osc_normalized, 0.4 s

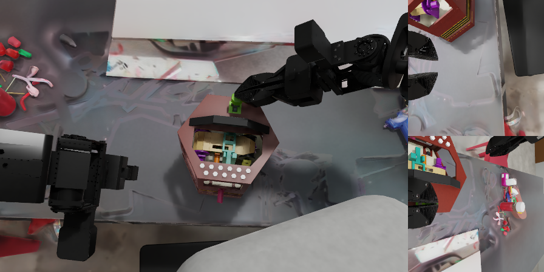R 447 -31 272, 13 76 -63, 99 -16 0, 0. L 310 214 224, 20 -5 -98, 17 99 -1, 18. Camera 151 56 914, 31 -2 -95, -5 -100 0

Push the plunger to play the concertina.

[0.002, -0.004, -0.139, 0.000, 0.000, 0.000, 1.00, 0.000, 0.000, 0.000, 0.000, 0.000, 0.000, 0.62]
